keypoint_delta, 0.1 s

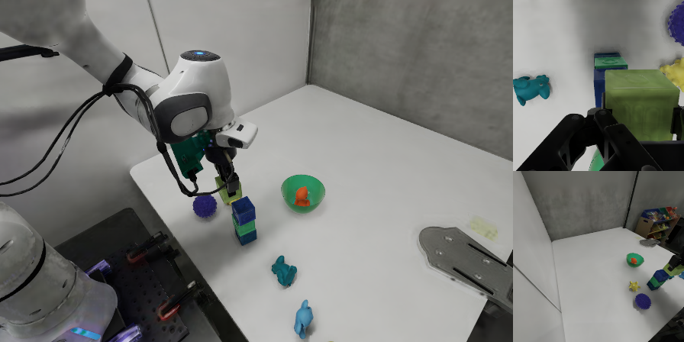R -101 489 470, 1 100 3, -44 -2 90, 48. Camera 733, -3 68 73, 100 5 0

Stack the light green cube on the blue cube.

R521511504480499530515502457
